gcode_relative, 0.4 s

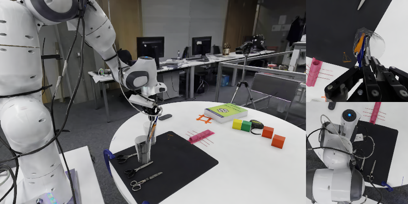R 506 173 149, 10 12 -99, -50 86 6, 10. Camera 132 -586 579, 42 83 -37, 89 -46 -3

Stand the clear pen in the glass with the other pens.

G91 G1 X0.0 Y0.0 Z0.0 A0.0 B-0.1 C0.1 S24.0
